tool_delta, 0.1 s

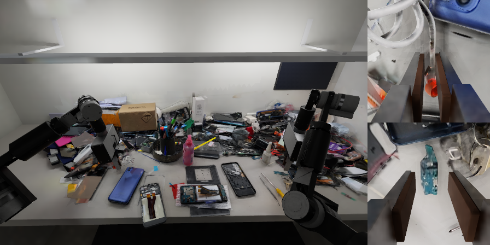R 415 506 527, 0 100 0, -28 0 -96, 24. L -275 527 547, 17 99 1, 9 0 -100, 8. Base. Camera 557, 0 50 87, 100 0 0

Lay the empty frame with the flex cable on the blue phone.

R500500500500500500499 L501500501501499497496
